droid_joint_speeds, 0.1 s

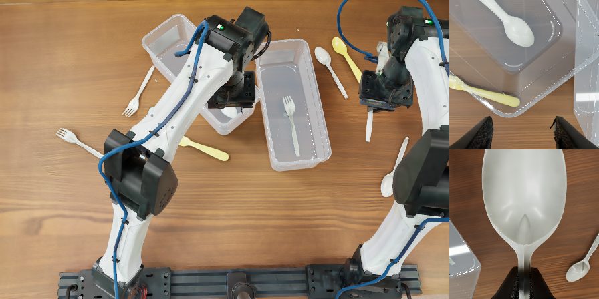R joints -7 115 101 -81 0 6, 360 -303 129, -9 1 -100, -25 -97 1, 8. L joints -34 127 127 -87 0 -31, 367 11 152, 2 -3 -100, -2 -100 3, 44. Camera 21 29 903, 31 0 -95, -2 -100 0

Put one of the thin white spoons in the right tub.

[0.32, 0.03, 0.04, -0.01, 0.01, 0.04, 1.00, 0.32, -0.27, -0.40, 0.04, 0.01, 0.45, 0.51]
